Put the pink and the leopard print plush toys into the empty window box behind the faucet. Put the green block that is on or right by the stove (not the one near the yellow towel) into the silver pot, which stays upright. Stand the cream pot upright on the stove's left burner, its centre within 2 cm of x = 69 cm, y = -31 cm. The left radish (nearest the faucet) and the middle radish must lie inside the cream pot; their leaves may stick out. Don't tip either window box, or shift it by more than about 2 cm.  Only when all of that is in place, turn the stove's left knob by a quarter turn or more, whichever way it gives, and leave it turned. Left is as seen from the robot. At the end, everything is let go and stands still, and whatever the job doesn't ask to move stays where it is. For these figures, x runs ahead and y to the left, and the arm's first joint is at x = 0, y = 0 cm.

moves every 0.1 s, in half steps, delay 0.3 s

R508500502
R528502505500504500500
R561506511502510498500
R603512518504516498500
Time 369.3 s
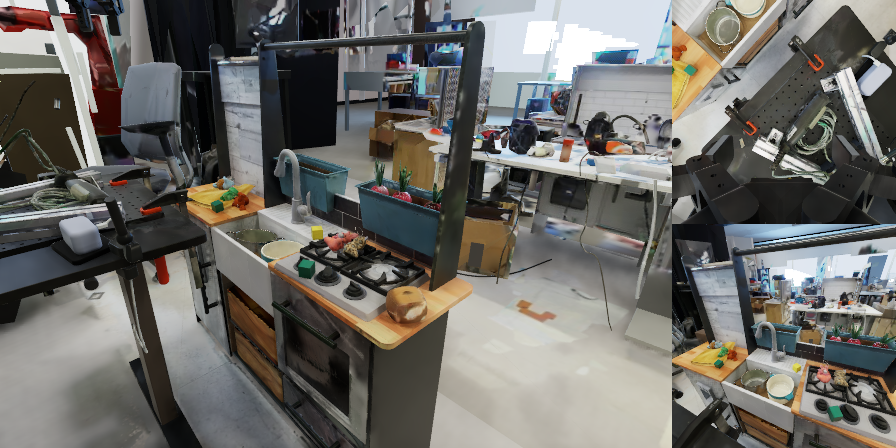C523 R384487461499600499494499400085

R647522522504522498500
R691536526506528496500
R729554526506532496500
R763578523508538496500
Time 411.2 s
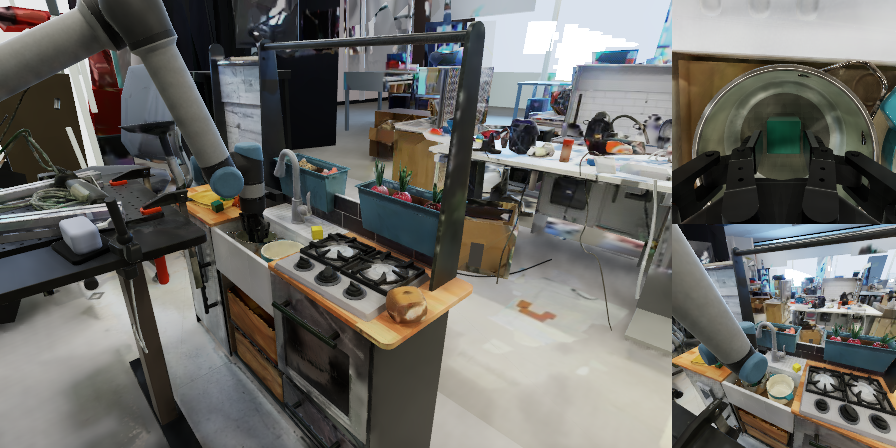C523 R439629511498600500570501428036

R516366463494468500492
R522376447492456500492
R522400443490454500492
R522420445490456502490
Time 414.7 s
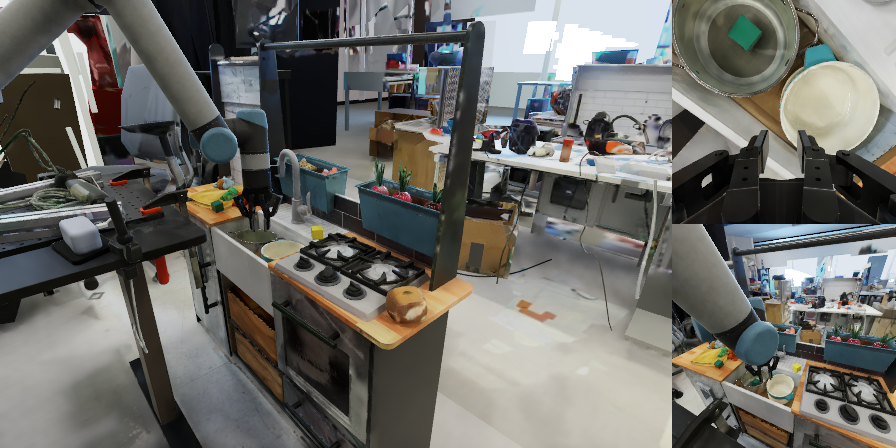C523 R449605488501599486599497490026

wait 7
R500510502
R500522502
R500534502
R500544502
R498540500
R498542500
R496544500
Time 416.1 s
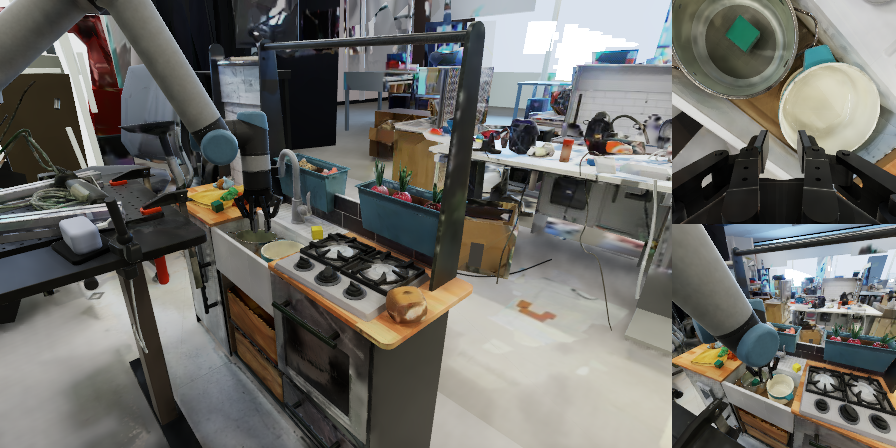C523 R449606488502599486599497490026

R496548498
R496552498
R496556498
R498556498
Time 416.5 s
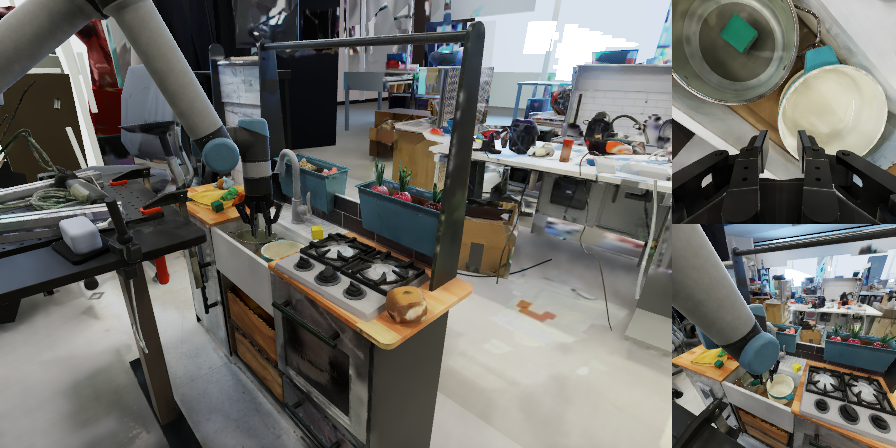C523 R450611488502599486599497490026

R498556496
R498556494
R498556492
R498550492
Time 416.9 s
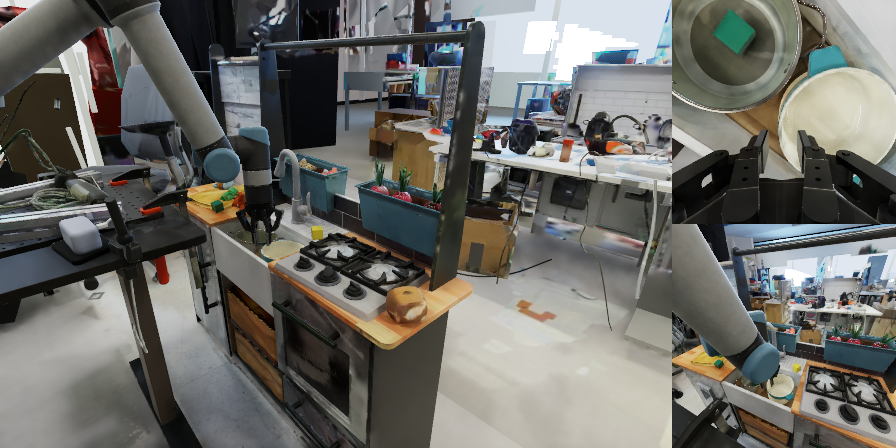C523 R450616488502599486599497490026

R498538494500500500474
R498526494500500500474
R496518496500500500474
R496512496
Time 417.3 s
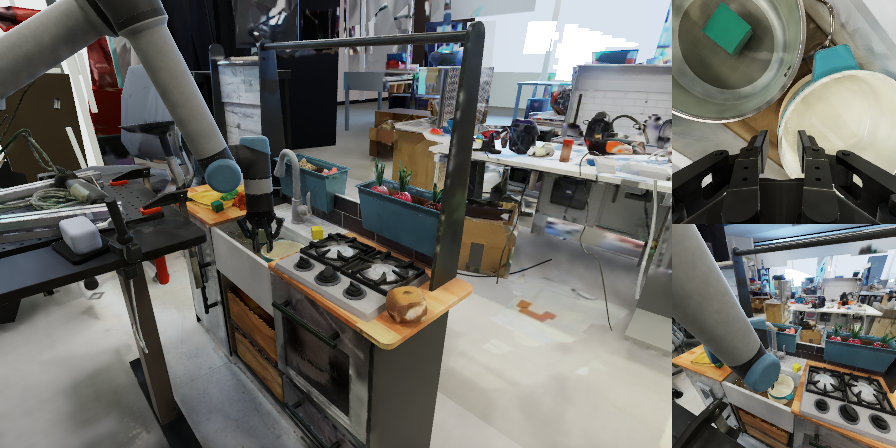C523 R450622488502599486599497490026

R496510496500500502485
R496508496500500502495
R496508496500500502495
R496508496498500502495
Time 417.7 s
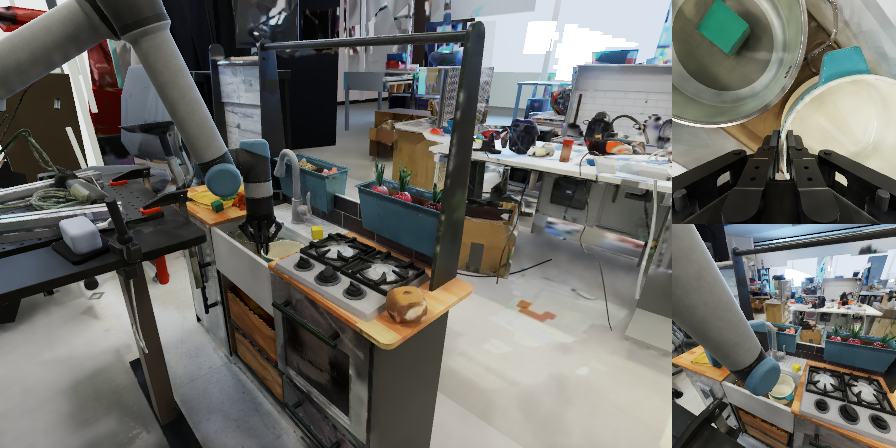C523 R450624488502599486599496490005

R496508496
R494508496
R494508496
R494508496
R492478494
R490450494
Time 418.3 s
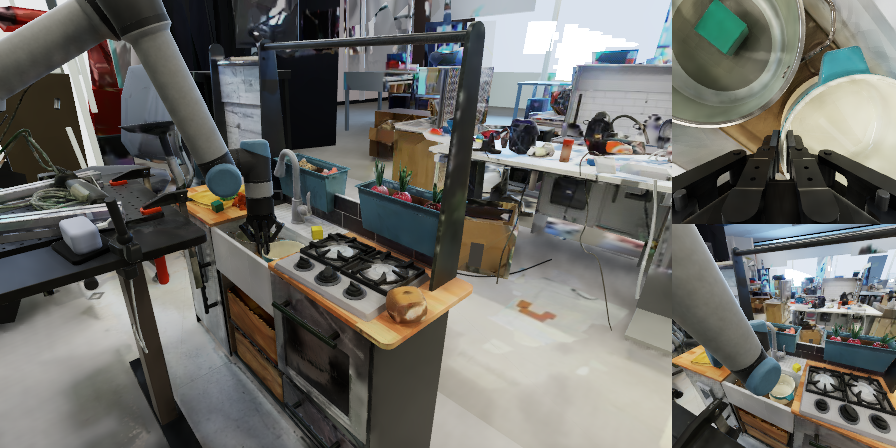C523 R450624488502599486599496490005

R488408493
R488374493
R488350491
R488336489
R503334480
R519336471
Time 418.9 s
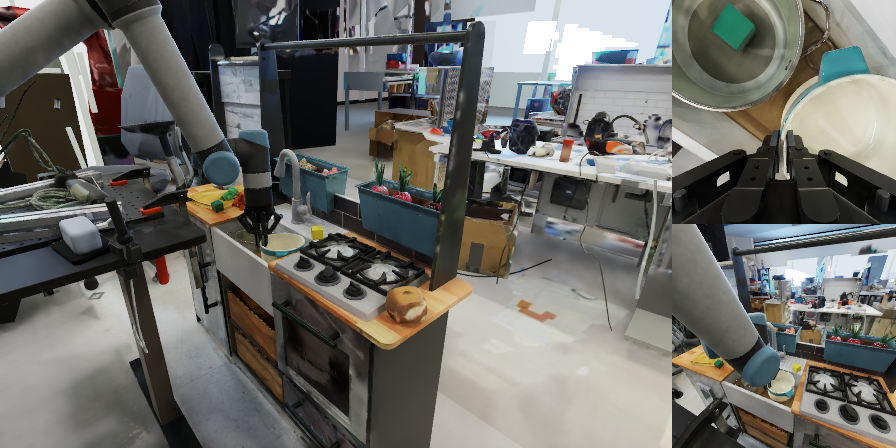C523 R449617487502599486599497490005

R531356467
R539374464
R531412471
R523442479
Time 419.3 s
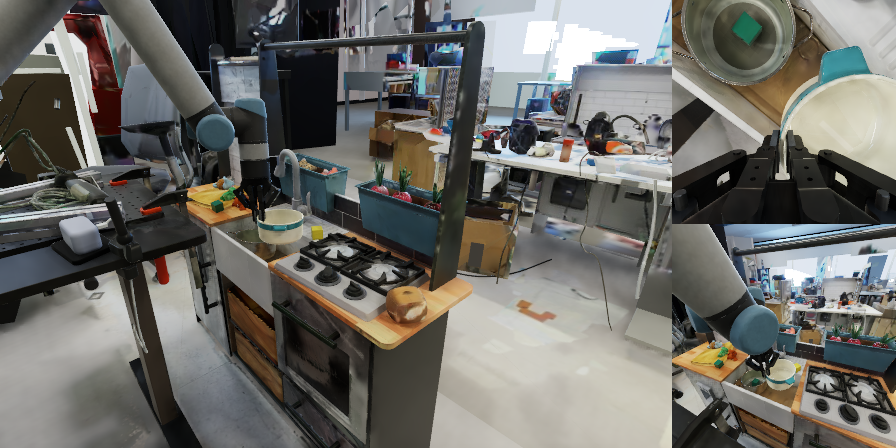C523 R449598486502599486599497490005

R513466487
R508480492
R506488496
R504492498
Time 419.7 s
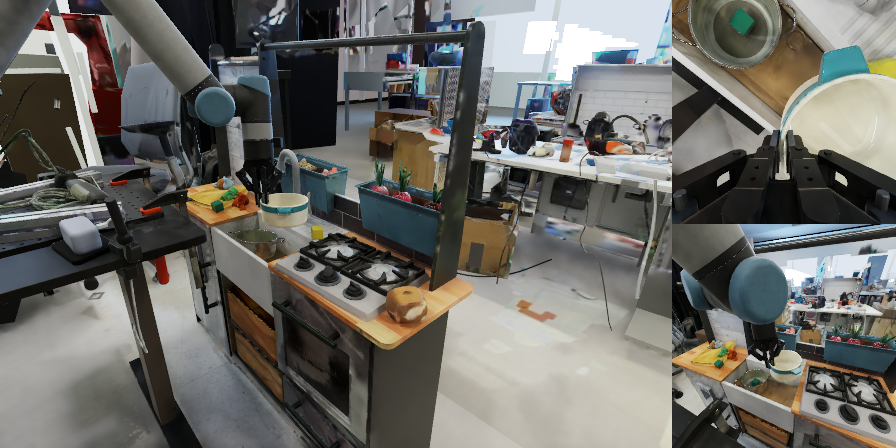C523 R453584482501599486599497490005

R502496500
hold
hold
hold
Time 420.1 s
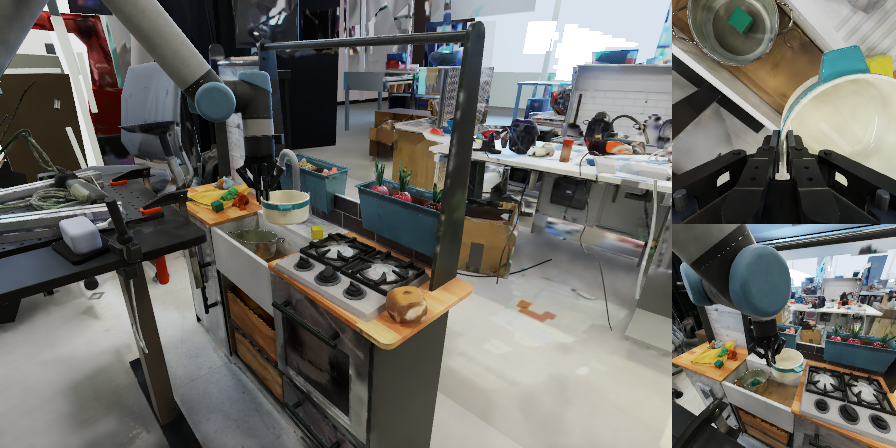C523 R454582481501599486599497490005

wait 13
R522504491
R577510469
R645518434
R704524399
R725528374
R680522394
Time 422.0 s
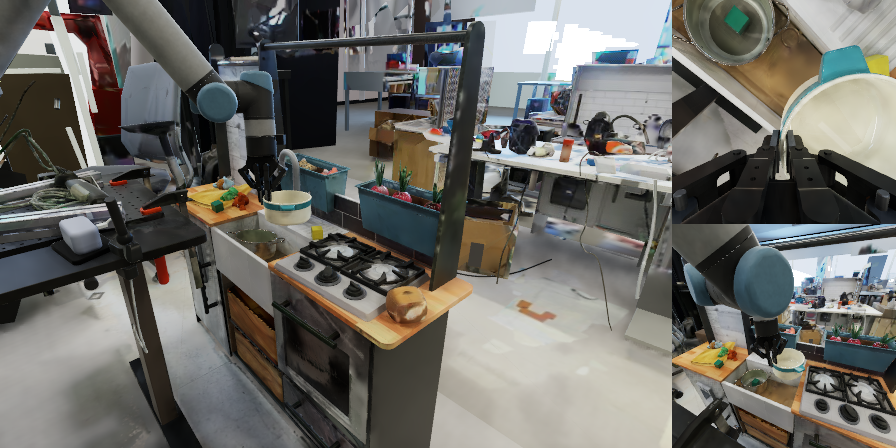C523 R457583481501599486599497490005

R642518408
R589512438
R552506460
R529502477
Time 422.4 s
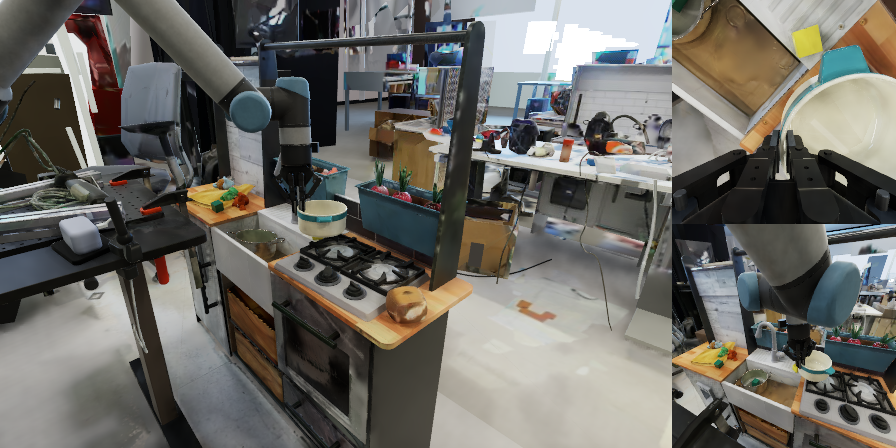C523 R480586469501599486599497490005

R515500485
R508500492
R506500494
R504500494
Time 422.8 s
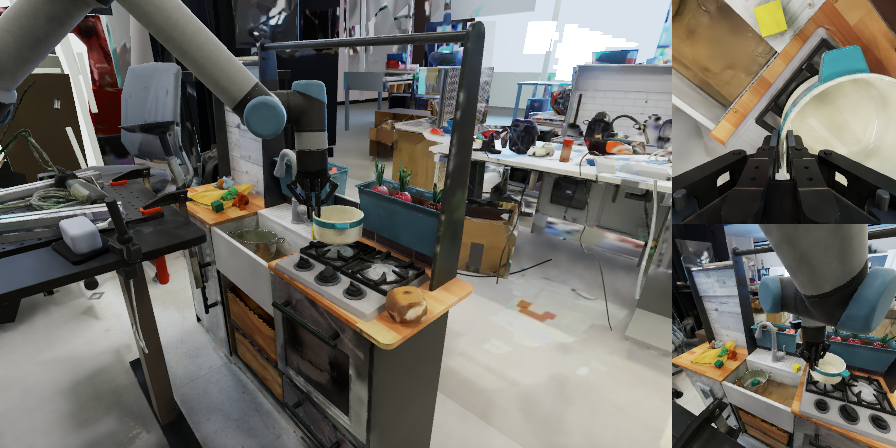C523 R488587464501599486599497490005

R502498496
hold
hold
hold
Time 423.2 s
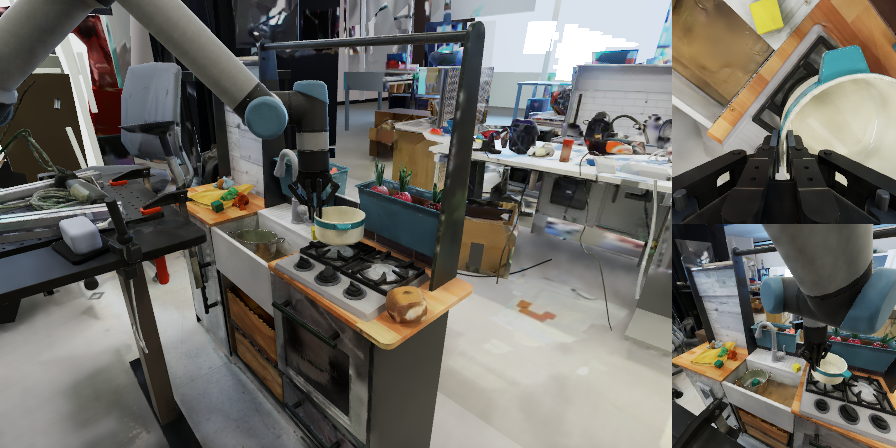C523 R489587463501599486599497490005

hold
R500510502
R500524502
R500534502
R500534502
R500528502502500500521
R500518502502500500521
